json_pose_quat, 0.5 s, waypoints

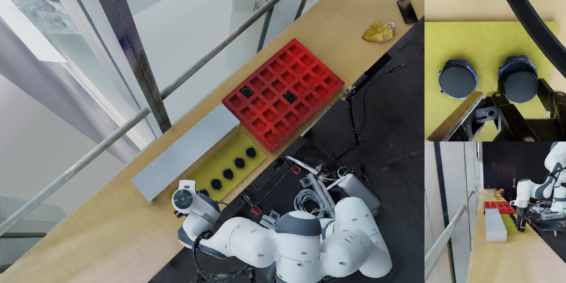R 486 352 31, 0 -1 -100, -1 100 -1, 43. Camera 341 362 1466, 20 -19 -96, -67 -74 1
{"arm": {"position": [0.486, 0.352, 0.031], "rotation": [0.001, 0.007, -1.000, 0.006], "gripper": 0.043}}

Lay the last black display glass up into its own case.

{"arm": {"position": [0.476, 0.349, 0.039], "rotation": [0.002, 0.003, -1.000, 0.002], "gripper": 0.003}}
